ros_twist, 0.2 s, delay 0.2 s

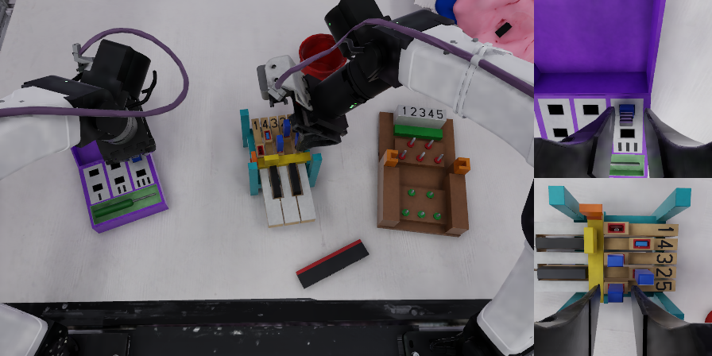R 327 -54 106, -10 67 -73, 99 14 0, 29. L 329 226 55, 42 18 -89, 36 -93 -2, 27. Camera -3 6 699, 40 -1 -92, -1 -100 1

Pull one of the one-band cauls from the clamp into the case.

right_twist: {linear: {x: 0.000, y: 0.000, z: 0.000}, angular: {x: 0.00, y: 0.00, z: 0.00}}
right_gripper: {position: 0.028}
left_twist: {linear: {x: 0.033, y: -0.080, z: 0.136}, angular: {x: -0.26, y: -0.41, z: -0.84}}
left_gripper: {position: 0.044}
